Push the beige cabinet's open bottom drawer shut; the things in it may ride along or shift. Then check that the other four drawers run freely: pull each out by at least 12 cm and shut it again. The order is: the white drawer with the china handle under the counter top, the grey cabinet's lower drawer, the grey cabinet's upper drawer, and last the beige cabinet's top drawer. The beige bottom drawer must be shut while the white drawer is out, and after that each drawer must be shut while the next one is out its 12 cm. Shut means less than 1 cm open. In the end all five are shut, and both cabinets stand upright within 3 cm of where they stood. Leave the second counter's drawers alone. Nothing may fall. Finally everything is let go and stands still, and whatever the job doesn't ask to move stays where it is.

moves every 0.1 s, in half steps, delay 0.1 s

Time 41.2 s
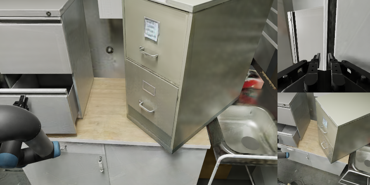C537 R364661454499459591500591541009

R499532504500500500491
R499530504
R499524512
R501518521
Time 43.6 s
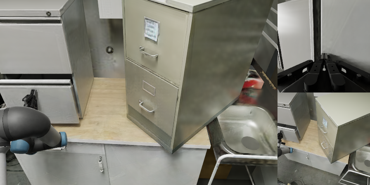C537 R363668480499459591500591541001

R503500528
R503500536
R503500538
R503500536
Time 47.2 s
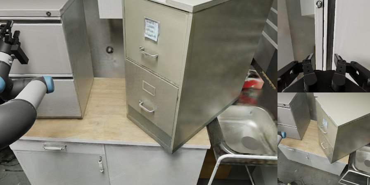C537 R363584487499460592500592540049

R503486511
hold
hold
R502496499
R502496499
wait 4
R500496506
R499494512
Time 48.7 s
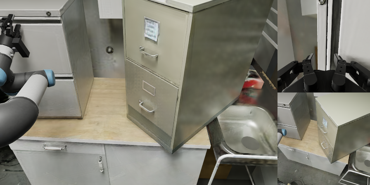C537 R363580491500459591500591541049

R499502514
R499502514
R499504512
R499504512
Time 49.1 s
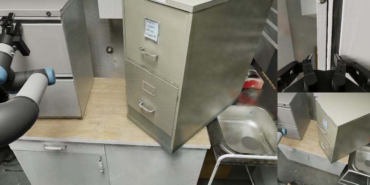C537 R363579492500459591500591541049

R499502512
R499502514
R499502512
R499502512
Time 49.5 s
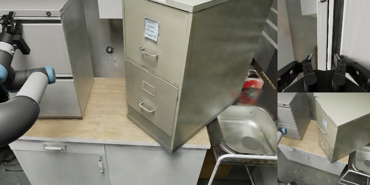C537 R363579494500459591500591541049

R499500512
R499498512
R499496512
R500496510
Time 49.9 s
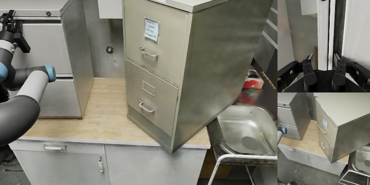C537 R363577495500459591500591541049

R500500510
R499504506
R499504504
R499506504
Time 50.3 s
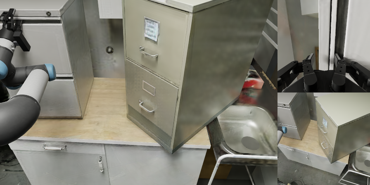C537 R364576496500460591500591540049

R499506504
R499506504
hold
R500496502
R500490502
R500488502
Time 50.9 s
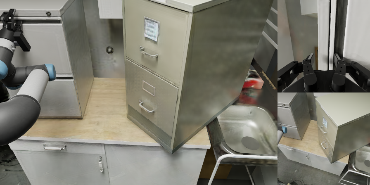C537 R363576496499460592500592540049

R500488500
R499490496
R500488492
R501488488
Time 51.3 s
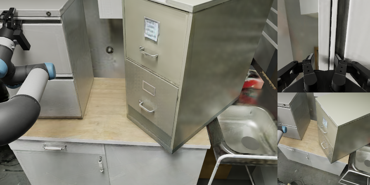C537 R363576497499461592500592539049

R500486484
R500486475
R500484467
R501484461
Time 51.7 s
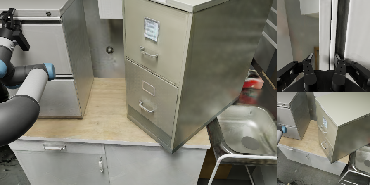C537 R363576495499461592500592539049

R500484459
R501484455
R501484455
R501484455
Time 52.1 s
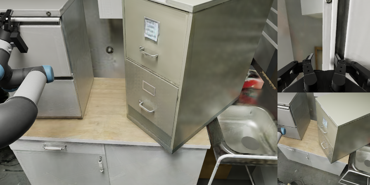C537 R363576489499461592500592539049

R501484455
R500484457
R500484457
R500484457
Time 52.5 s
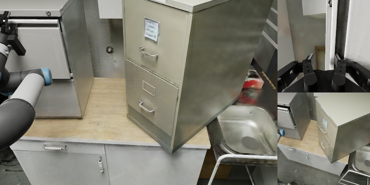C537 R363576483499461592500592539049

R501484455
R501484455
R501484455
R501484455
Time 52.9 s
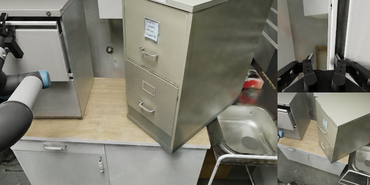C537 R364576477499461592500592539049

R500484457
R500484457
R500484457
R501484455
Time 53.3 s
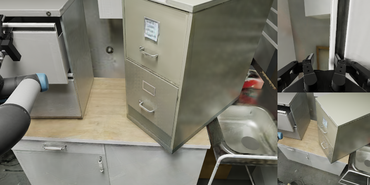C537 R364576472499461592500592539049

R501484453
R501484455
R502484457
R501484461
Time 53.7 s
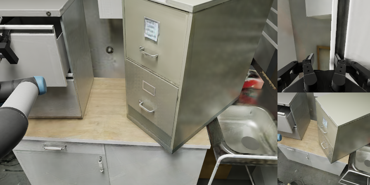C537 R364576466499461592500592539049

R502484467
R501488469
R501490471
R502494474
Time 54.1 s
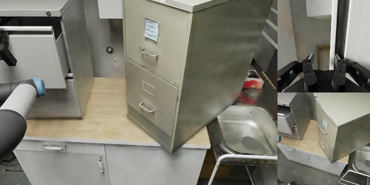C537 R364576462499461592500592539049

R501498480
R502502484
R500502485
R500502485
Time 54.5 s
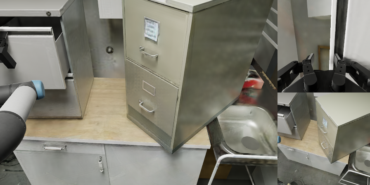C537 R364577460500460592500592540049

R500502485
R501504486
R499504487
R499504487
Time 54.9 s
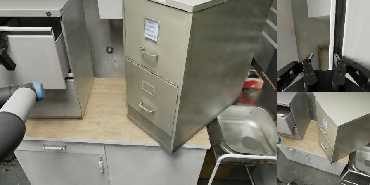C537 R364578459500460592500592540049

R499502489
R500502490
R500502490
R499502489
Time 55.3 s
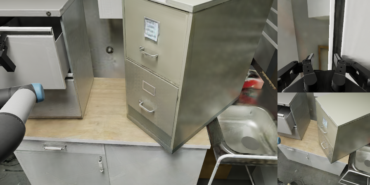C537 R364578458500460592500592540049

R499502489
R498502491
R500502492
R500502492
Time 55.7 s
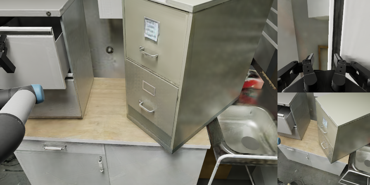C537 R364579457500460592500592540049

R500502490
R499502489
R498502491
R498502491
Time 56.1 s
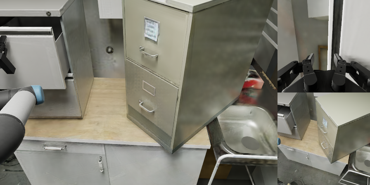C537 R364579456500460592500592540049

R500502492
R500502492
R500500494
R500500494
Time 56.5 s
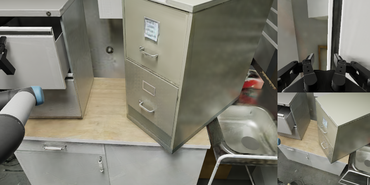C537 R364580456500460592500592540049

R499498496
R499498496
hold
hold
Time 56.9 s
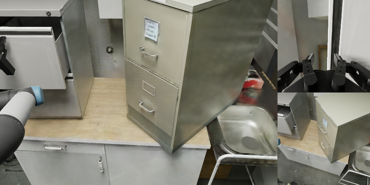C537 R364580455500460592500592540049

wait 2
R500512498500500500460
R501524496500500500460
R499532496500500500460
R498534501500500500465
